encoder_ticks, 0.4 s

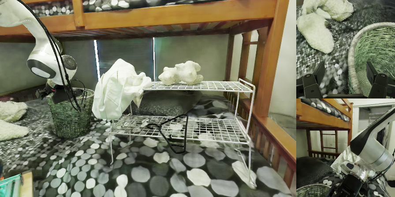R joints 62 5 -6 -134 92 138 -134, 231 557 297, -28 78 -55, 93 38 5, 71. Camera 213 -501 538, 51 81 -29, 84 -54 -4
2756,2102,1984,519,3095,3621,527,71

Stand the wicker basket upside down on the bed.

2765,2132,1993,542,3123,3633,512,71
